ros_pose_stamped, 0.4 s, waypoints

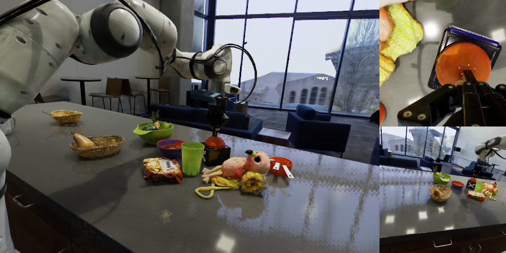R 718 -196 129, -1 0 -100, 44 90 -1, 0. Camera -123 -466 387, 88 41 -26, 43 -90 4
pose: {position: {x: 0.7179, y: -0.1965, z: 0.1286}, orientation: {x: -0.225, y: -0.974, z: 0.002, w: 0.007}}
gripper: {position: 0.0000}

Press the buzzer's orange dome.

pose: {position: {x: 0.7242, y: -0.1973, z: 0.1100}, orientation: {x: -0.222, y: -0.975, z: 0.002, w: 0.003}}
